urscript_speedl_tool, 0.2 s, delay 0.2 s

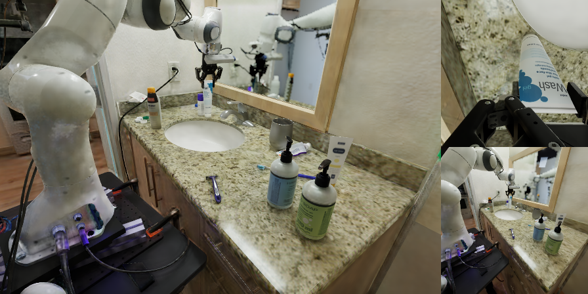R -62 232 1186, -9 98 18, -89 1 -45, 57. Camera 400, 1 44 90, 100 -1 0

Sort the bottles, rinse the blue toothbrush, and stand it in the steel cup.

speedl(in_tool([-0.002, 0.001, -0.010, 0.02, 0.01, 0.00]), a=5)
rq_move(226)
